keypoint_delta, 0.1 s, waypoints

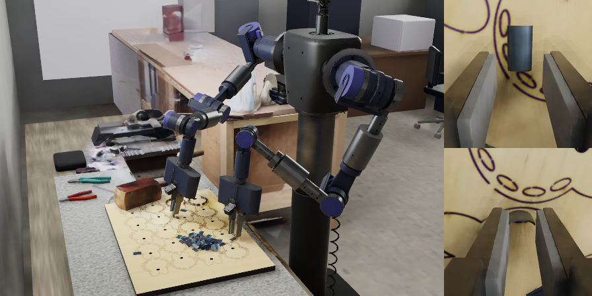R -165 840 1672, -21 98 2, -62 -15 77, 13. L 42 846 1525, -9 99 -10, -73 0 68, 22. Camera 889, 0 34 94, 100 0 0

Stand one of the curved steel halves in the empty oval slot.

R504497499487497517503499497 L501500500501500497495500503
